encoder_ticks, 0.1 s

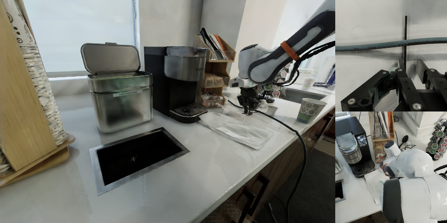R joints -31 29 12 -109 -35 133 -71, 567 -270 15, -10 -30 -95, -97 26 2, 26. Camera 265 495 316, 74 -52 -42, -56 -83 4
1695,2373,2182,805,1645,3567,1243,26

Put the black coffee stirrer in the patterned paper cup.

1703,2384,2176,819,1622,3563,1268,26
